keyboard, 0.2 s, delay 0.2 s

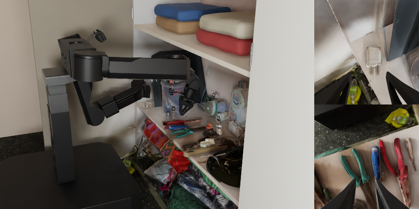R 126 691 1778, -34 94 -3, -6 1 100, 31. L -85 713 2098, 11 65 76, 99 -1 -13, 58. Camera 802, 0 34 94, 100 0 0

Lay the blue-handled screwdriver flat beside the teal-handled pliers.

esc
